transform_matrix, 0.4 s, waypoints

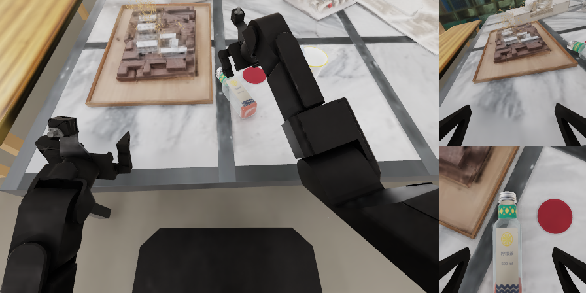R 700 -36 128, 46 21 -86, 44 -90 1, 99. L 439 273 167, 95 5 -31, -1 -98 -18, 100. Base. Camera 219 26 516, 48 0 -88, 0 -100 0
right matrix: 0.771 0.440 0.461 0.700 0.385 -0.898 0.212 -0.036 0.507 0.014 -0.862 0.128; gripper: 0.099
left matrix: 0.316 -0.007 0.949 0.439 -0.169 -0.984 0.049 0.273 0.934 -0.176 -0.312 0.167; gripper: 0.100
base: 0.000 0.000 0.000

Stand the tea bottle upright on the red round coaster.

right matrix: 0.887 0.436 0.152 0.708 0.428 -0.900 0.083 -0.030 0.173 -0.008 -0.985 0.104; gripper: 0.100
left matrix: 0.315 -0.006 0.949 0.439 -0.169 -0.984 0.050 0.273 0.934 -0.176 -0.311 0.167; gripper: 0.099
